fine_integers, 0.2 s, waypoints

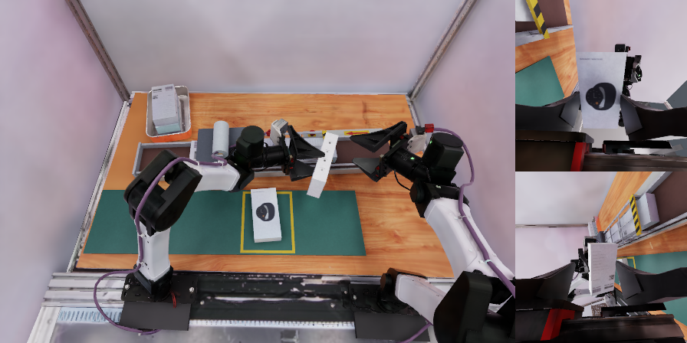R 330 -209 232, 75 60 -27, -12 -28 -95, 85. L 311 -109 193, 21 -98 -6, 7 -5 100, 79. Camera -111 20 855, 50 4 -86, 5 -100 -2
32959,-20864,23151,-17715,6991,-7192,8486,31110,-10879,19301,16182,2186,1145,7884

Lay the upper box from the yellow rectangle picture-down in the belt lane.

32604,-19901,22272,-17576,6951,-7134,8575,30955,-10635,20092,15847,1602,1200,6715
